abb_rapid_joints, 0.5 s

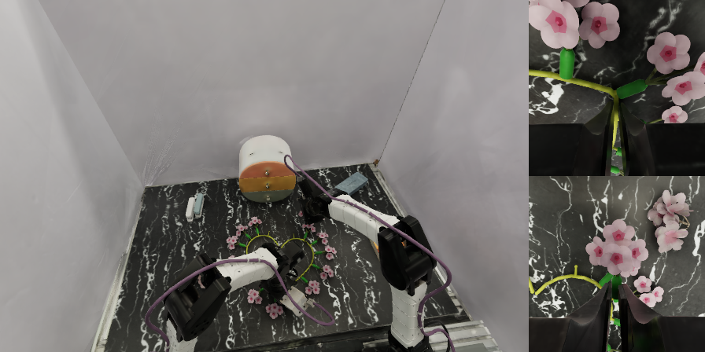R joints 24 114 89 -34 9 13, 438 -132 90, 53 5 -85, 15 -99 4, 9. L joints -53 113 74 -50 7 84, 222 29 15, -9 -10 -99, -68 74 -1, 5. Camera -93 58 892, 69 -4 -72, -8 -100 -3
T_ROB_R: MoveAbsJ [23.5,114.3,88.6,-33.9,9.1,12.8], vmax, fine, tool0;
T_ROB_R: g_MoveTo 9.3;
T_ROB_L: MoveAbsJ [-52.7,112.9,73.9,-49.9,7.0,83.7], vmax, fine, tool0;
T_ROB_L: g_MoveTo 4.8;

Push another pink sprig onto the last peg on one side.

T_ROB_R: MoveAbsJ [31.4,120.8,88.5,-23.3,21.0,27.8], vmax, fine, tool0;
T_ROB_R: g_MoveTo 0.0;
T_ROB_L: g_MoveTo 0.0;
